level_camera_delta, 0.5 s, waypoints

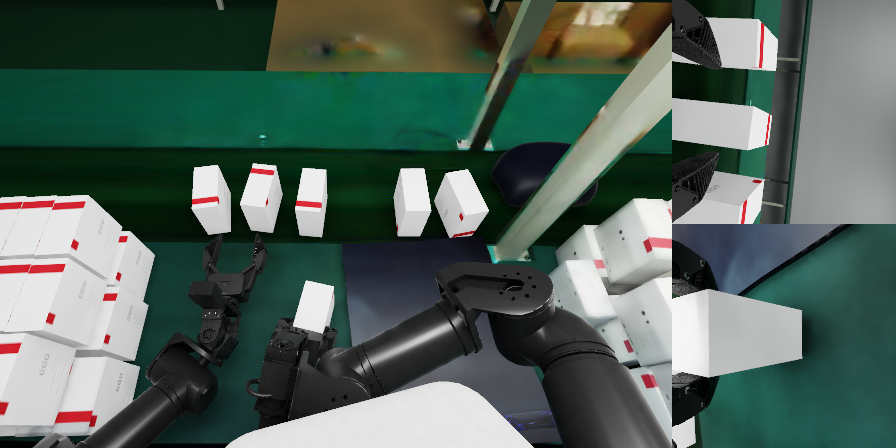R -52 751 186, 11 87 48, -98 0 22, 59. L -230 747 403, 3 2 100, 100 -8 -3, 83. Camera 856, 0 87 50, 100 0 0

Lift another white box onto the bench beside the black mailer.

R501510499500500500489 L500500500500500500501
